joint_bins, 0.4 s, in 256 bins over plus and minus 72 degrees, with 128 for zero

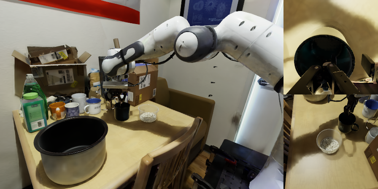R joints 0 59 -3 -60 0 120 42, 781 -27 91, 1 -4 -100, 70 72 -2, 50. Camera 137 500 454, 60 -73 -32, -76 -65 6

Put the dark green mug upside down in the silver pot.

128 130 128 129 128 129 128 142
